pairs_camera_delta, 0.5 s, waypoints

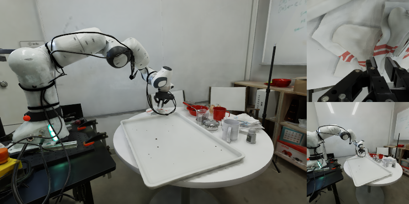R 58 31 1293, -11 78 61, -99 -13 -1, 22. Camera 446, -5 -96 -27

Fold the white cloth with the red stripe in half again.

position x=+7 y=-5 z=+0 rotation rx=-7.0 ry=+2.6 rz=-9.4 grip=+60
